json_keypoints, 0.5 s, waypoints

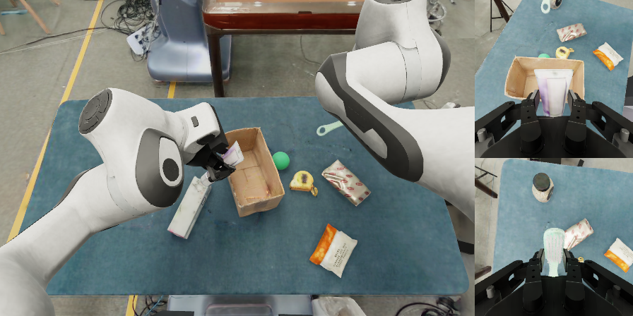R 616 -313 300, 3 -25 -97, -99 -12 0, 30. L 476 25 294, 17 -48 -86, -93 -36 1, 44. Camera 230 -15 859, 41 2 -91, 2 -100 -1
{"right": {"points": [612.0, -283.3, 416.7, 640.4, -309.7, 300.4, 590.9, -315.9, 300.4]}, "left": {"points": [455.9, 82.2, 398.0, 446.5, 13.5, 294.9, 506.4, 36.6, 294.0]}}

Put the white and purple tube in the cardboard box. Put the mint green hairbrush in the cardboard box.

{"right": {"points": [611.9, -283.4, 416.7, 625.4, -311.6, 300.4, 605.5, -314.1, 300.5]}, "left": {"points": [465.4, 14.6, 393.1, 473.5, -53.6, 293.9, 496.8, -46.1, 293.7]}}
